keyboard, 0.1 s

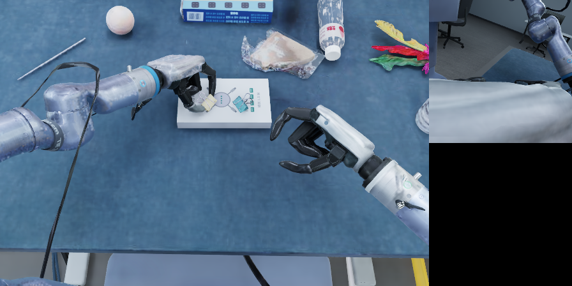R 96 546 281, -95 9 -30, -31 -29 91, 35, tips -15 100 106, -35 130 127, -33 76 79, -49 76 68, -62 75 55. L -19 681 463, 59 74 -33, 49 0 87, 31, tips 5 96 111, 24 124 139, 30 74 94, 41 75 75, 56 74 64. Camera 715, 0 88 47, 100 0 0

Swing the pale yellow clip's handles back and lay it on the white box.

R> z7 L> x12
